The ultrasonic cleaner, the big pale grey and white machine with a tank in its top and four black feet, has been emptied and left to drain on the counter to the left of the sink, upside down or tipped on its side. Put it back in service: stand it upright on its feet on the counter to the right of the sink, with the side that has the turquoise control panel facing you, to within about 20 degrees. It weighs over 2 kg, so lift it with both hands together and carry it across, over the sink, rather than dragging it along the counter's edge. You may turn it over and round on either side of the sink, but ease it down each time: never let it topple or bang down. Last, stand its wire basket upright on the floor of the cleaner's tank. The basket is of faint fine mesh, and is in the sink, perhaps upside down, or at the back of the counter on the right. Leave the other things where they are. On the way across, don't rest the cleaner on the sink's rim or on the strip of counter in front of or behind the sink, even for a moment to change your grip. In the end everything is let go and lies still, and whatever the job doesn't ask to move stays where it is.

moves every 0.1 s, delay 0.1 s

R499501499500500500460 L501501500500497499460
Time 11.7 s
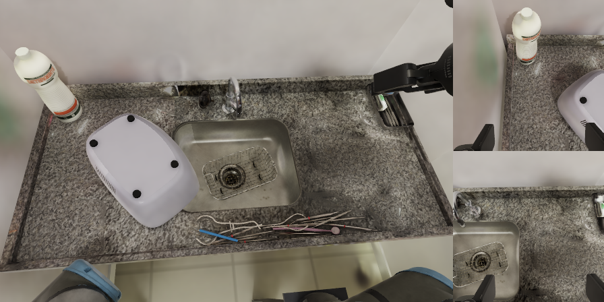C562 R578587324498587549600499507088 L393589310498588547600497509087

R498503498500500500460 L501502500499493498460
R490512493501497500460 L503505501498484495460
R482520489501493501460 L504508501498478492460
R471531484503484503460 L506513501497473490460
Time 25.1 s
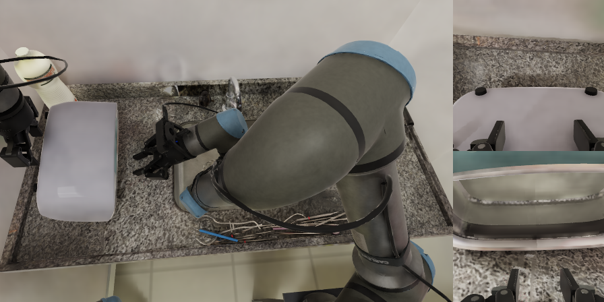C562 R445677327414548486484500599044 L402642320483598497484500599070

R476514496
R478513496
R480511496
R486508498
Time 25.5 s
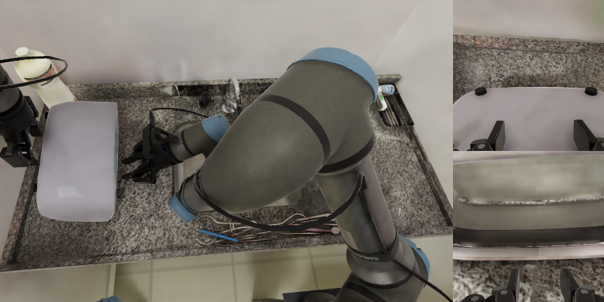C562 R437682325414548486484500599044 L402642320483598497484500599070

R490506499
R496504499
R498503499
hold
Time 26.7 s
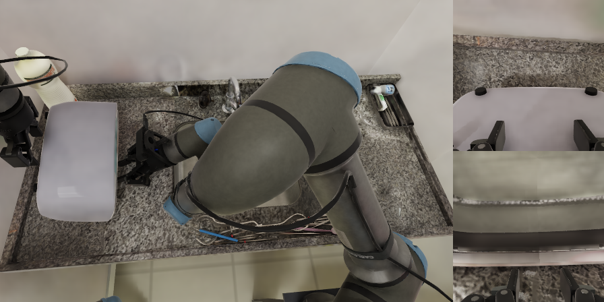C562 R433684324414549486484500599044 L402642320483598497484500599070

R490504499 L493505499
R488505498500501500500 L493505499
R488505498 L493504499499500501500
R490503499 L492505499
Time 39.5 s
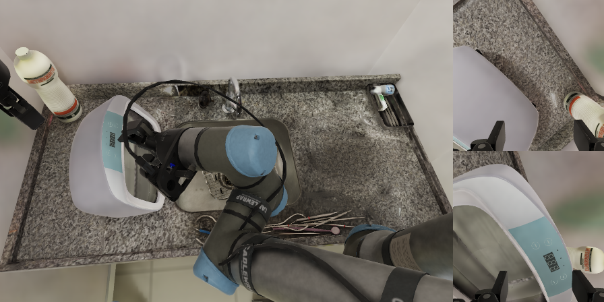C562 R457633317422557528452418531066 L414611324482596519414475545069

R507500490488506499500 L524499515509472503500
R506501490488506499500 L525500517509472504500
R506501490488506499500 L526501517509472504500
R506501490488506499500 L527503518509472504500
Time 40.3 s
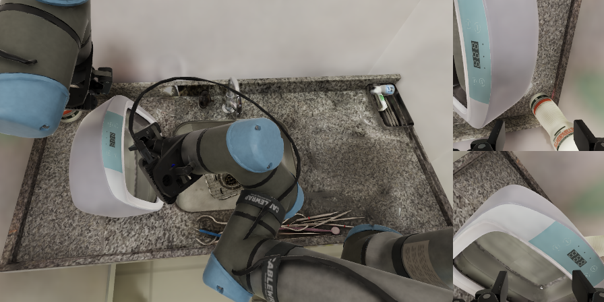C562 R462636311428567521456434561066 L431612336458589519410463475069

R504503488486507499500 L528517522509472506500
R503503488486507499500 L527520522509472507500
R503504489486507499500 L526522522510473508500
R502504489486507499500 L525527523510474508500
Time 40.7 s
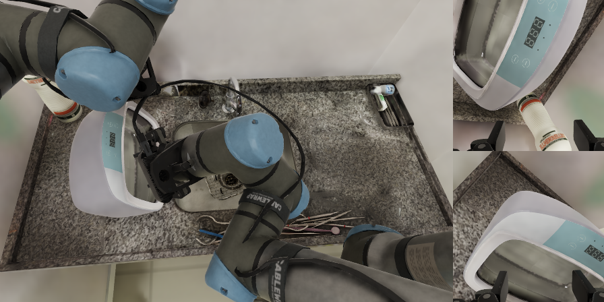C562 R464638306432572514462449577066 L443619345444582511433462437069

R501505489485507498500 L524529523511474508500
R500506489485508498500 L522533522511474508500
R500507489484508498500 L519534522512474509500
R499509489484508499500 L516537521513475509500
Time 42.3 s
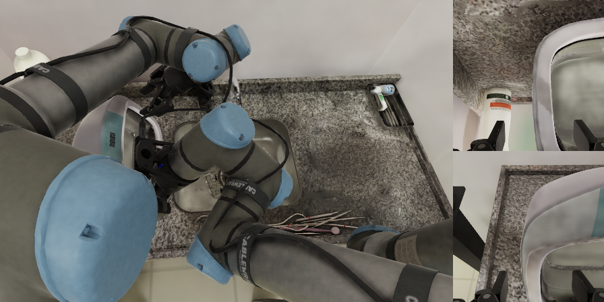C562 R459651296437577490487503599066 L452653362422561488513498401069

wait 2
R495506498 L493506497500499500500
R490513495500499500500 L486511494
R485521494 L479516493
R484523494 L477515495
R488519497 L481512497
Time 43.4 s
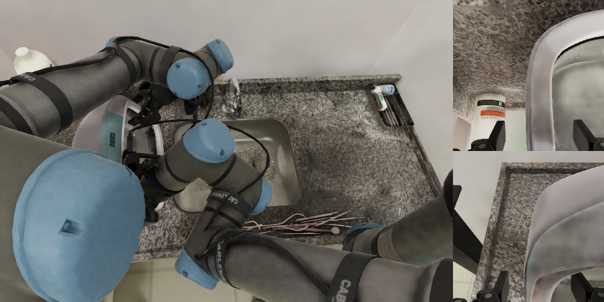C562 R452659294437577489486503599055 L442661360422561487514498401061

R501501500500500500460 L499500500500500499460
R500501500500500500470 L500500500500500500463
R501501501501500500475 L500499500500500500471
R501501500500500499475 L500499501500500500475
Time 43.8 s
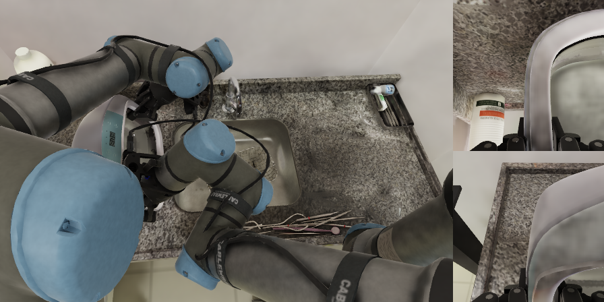C562 R452659294437577489486502599026 L442661359422562487515497401025

R501501500500500499475 L500499501500501500475
L500499501500500500475
hold
hold
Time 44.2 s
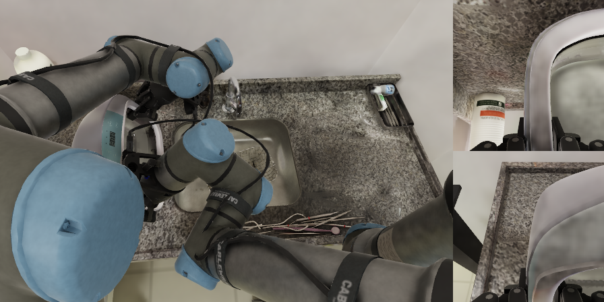C562 R452659294437577489486502599026 L442661360422562487515497401026

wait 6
R499500500 L499499500501500499490
R498499499500500498490 L498498500
R495497499501500496490 L495496500501500496490
R493495498501500494490 L493494499501500494490
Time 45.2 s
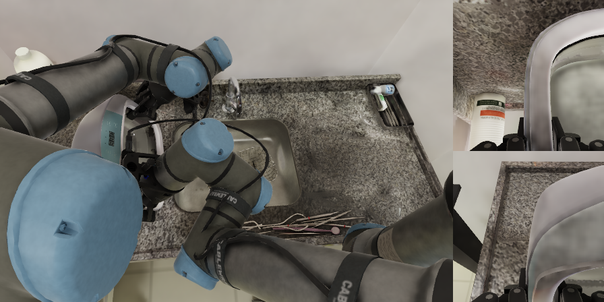C562 R452659294438578489486502599026 L442660360423563487515498401026

R490493498502500492490 L490492499502500491490
R489491498502499490490 L488490498502500490490
R488488497502499488490 L486486498503499488490
R488485497502498487490 L485484498503499487490
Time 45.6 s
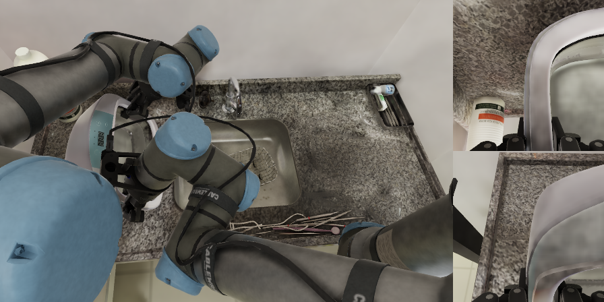C562 R449657293448585491486502599026 L438658359431571488515497401026

R491482497503497487490 L486481497503497486490
R495479497503496488490 L488479497503496487490
R505477497503494488490 L493477496504494487490
R511476497503493488490 L497476495504493487490
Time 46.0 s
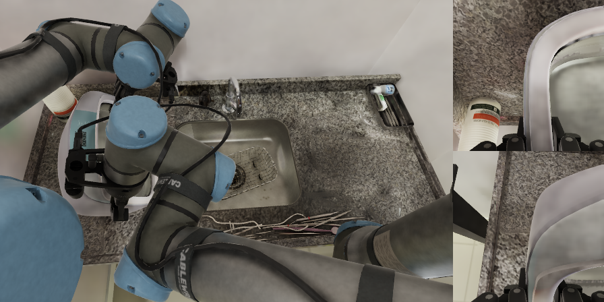C562 R447651292464593492482501598026 L434652358444582488519498402026

R523477497504491488490 L505477494505492487490
R529478497504490488490 L511478493505491487490
R540480498504490488490 L521480493505490488490
R544481498504490489490 L526481493505490488490
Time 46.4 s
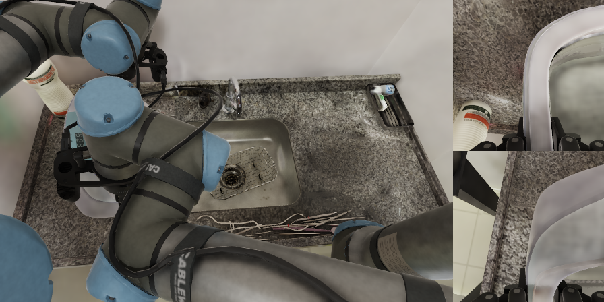C562 R456644292481598493471501596026 L436644355460591487529499404026

R552485498505491489490 L534485492505491488490
R554488497505491490490 L537487492506492489490
R557492497505492490490 L541491492506492490490
R558493497504492491490 L542493492505492491490
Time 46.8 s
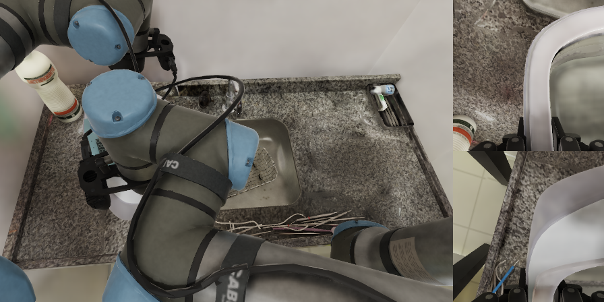C562 R475639291496600498461500592026 L448640351475596488539499408026

R559496498504493491490 L544495493506492491490
R559497498504493492490 L544496493506493491490
R559500499505493492490 L544497493507493491490
R560500499505492492490 L544499493506493491490
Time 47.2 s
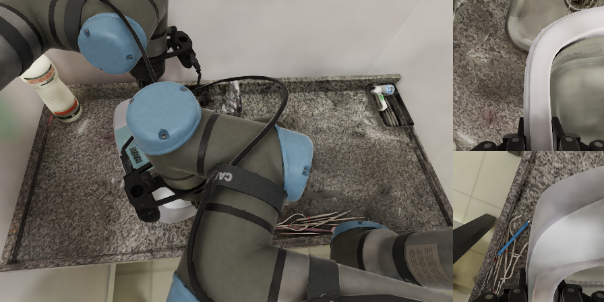C562 R500638290508600505451500587026 L466639347489599493549499413026

R560501500505492491490 L544500493506492491490
R560502500505493491490 L544501493506492492490
R559503500506493492490 L544501494507492492490
R560503501506493492490 L545501494507493492490
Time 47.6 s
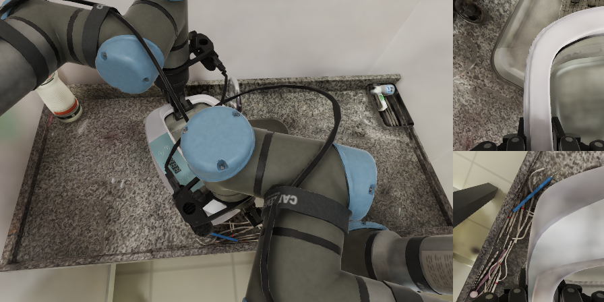C562 R519639290517598512444500583026 L481639345499600498556499417026

R560503502506493492490 L545501495507493492490
R560503503506493492490 L546501496507494492490
R560504504505494493490 L548501498507494493490
R560503505504495493490 L549502501506495494490
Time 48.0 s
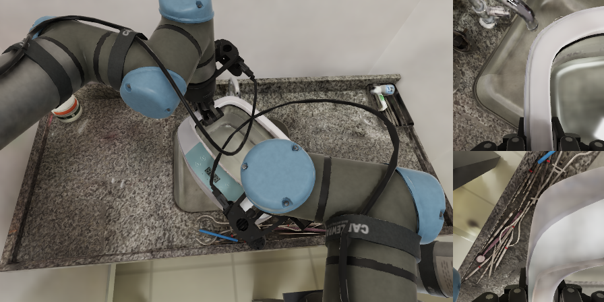C562 R540640291525595521437499577026 L498640342509599506563499422026

R560502506503497495490 L552502504504496496490
R559501507503498497490 L553500506503498497490
R557501507 L553499509503499498490
R555500508 L551499510
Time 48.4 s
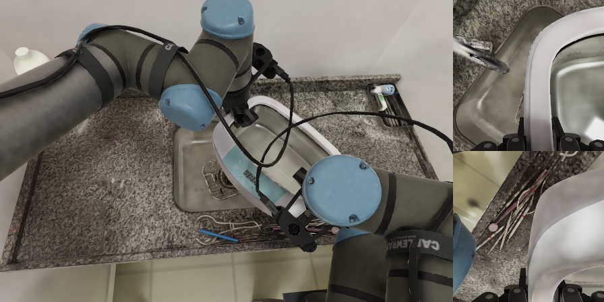C562 R562641294529592526433499574026 L518641342514598511566499425026

R552499509 L548499512
R549499509 L546498512
R545499509 L542499512
R543500509 L540499512
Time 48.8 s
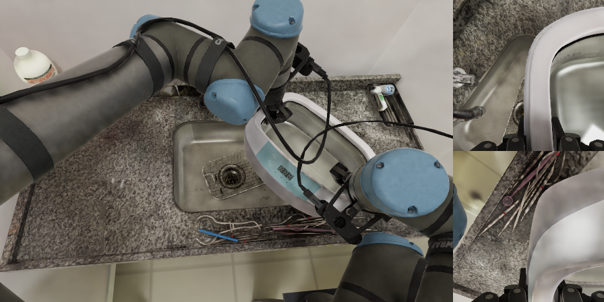C562 R580641297529592527433499574026 L536641346514598512566500425026

R541500509 L537500513
R540500509 L537500513
R540501509500501498490 L537501513
R540502509 L536501513
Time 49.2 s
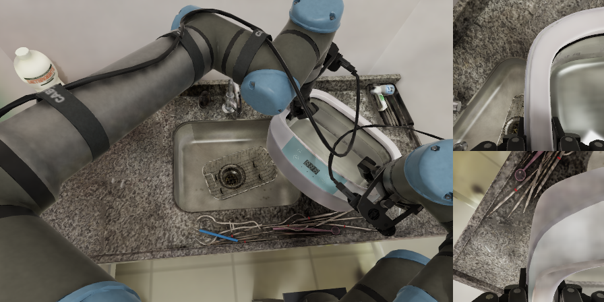C562 R596641301529592527433499574026 L552641350514598512566500425025

R541504510 L537503514
R542504511 L538503514
R543507512 L540507516
R544509513 L540509517
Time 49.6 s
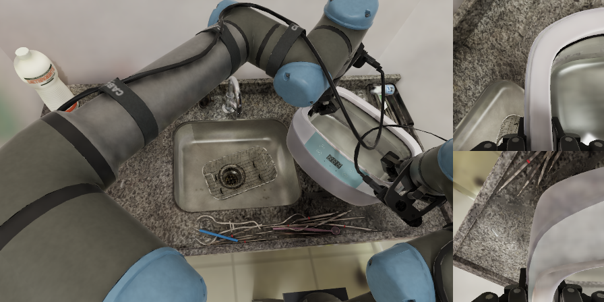C562 R609642305530592527434500575026 L565643353514598512566500425025

R541514513 L538513517
R538516513 L535515517
R531518511 L528517515
R526518509 L523518514
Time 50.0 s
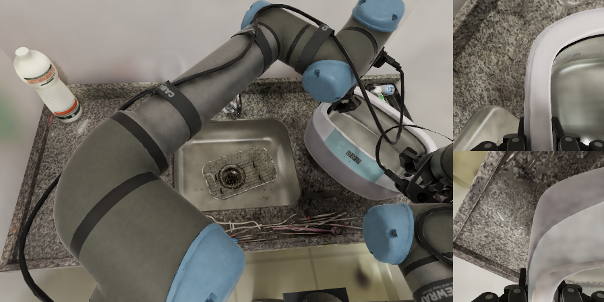C562 R623647310530592527434500575026 L579648359514598512566500425025

R517518506 L514517510
R512516504 L509516509
R507513502 L503512506
R505510501 L502510505
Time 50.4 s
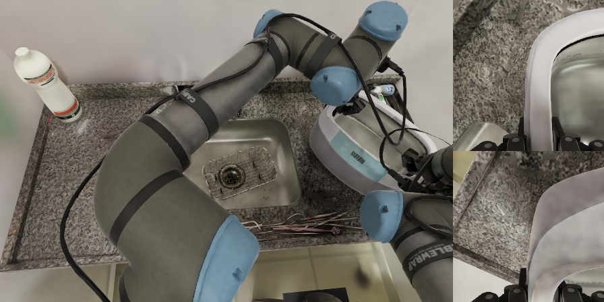C562 R628654313529592527433500575026 L585654361514598512566500425025

R503507500 L500507504
R503506499 L499506503
R503503499 L499503503
R503502499 L499502503
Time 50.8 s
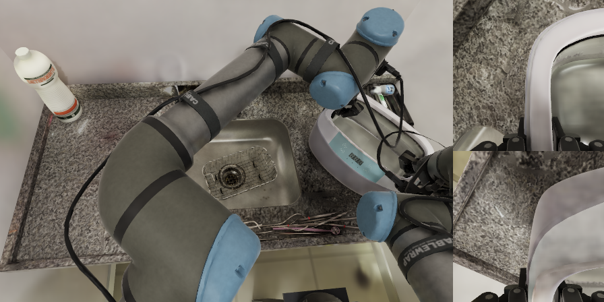C562 R629657313529592527433500575026 L585657362514598512566500425025

R503500499 L499500503
R503500499 L499500503
R503499499 L499499503
R503499499 L499498503
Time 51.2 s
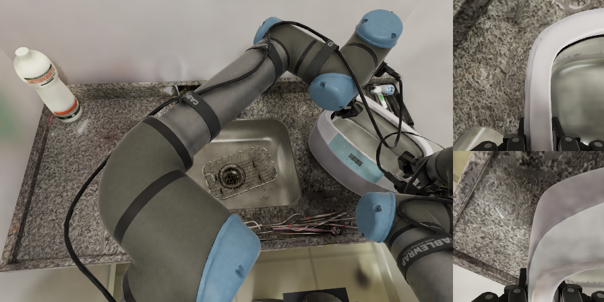C562 R629657313529592527433500575026 L585658362514598512566500425025

R503499499 L499499503
R503499499 L499499503
R503499499 L499498503
R503499499 L499499503
R503500499 L499500503
R503501499 L499501503
R502502499 L499502503
R502501499 L498501503
R500500500 L500500500
hold
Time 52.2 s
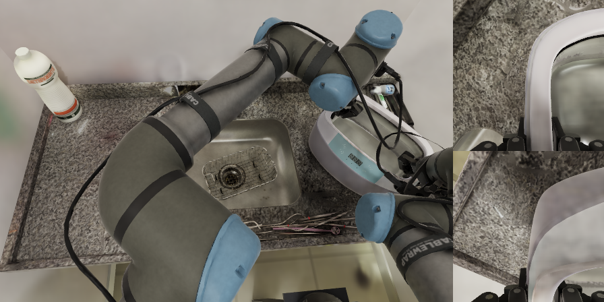C562 R629658313530592527433499575026 L585658362514598513566500425025

hold
hold
R503501502
R503501502
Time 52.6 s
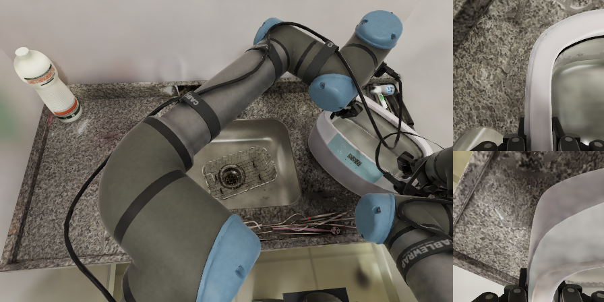C562 R628658313529592527434500575026 L585658362514598513566500425025

R503500501
hold
R503501501 L500501500
R500500500 L500500500
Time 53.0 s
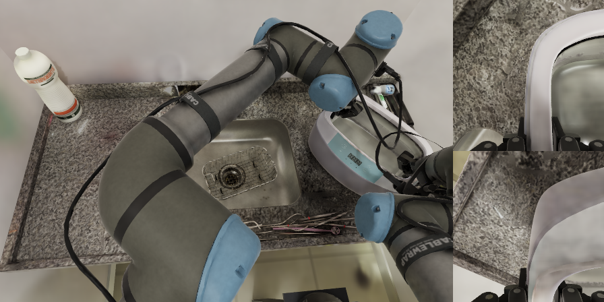C562 R628658313530592527434500575026 L585658362514598513566500425025

R500500500 L500500500
R498495496
R499496498
R500496499
